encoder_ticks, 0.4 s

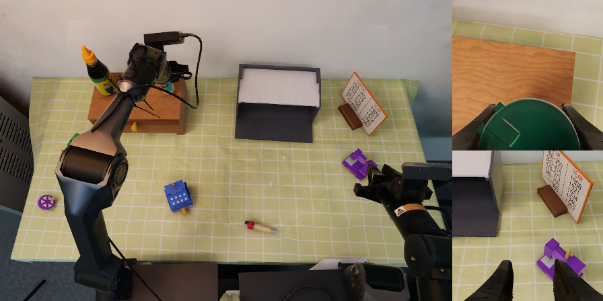R joints -9 31 -28 5 34 -5, 217 -301 243, 82 -2 -57, -4 -100 -1, 26. L joints -16 118 -105 11 53 -27, 516 207 176, 48 7 -87, 14 -99 0, 37. Camera -13 19 861, 40 2 -91, 2 -100 -1
1951,2405,1727,2102,2437,1987,26,1868,3394,856,2171,2646,1746,37

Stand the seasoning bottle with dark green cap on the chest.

1951,2405,1727,2102,2437,1987,25,1870,3410,859,2166,2644,1750,0
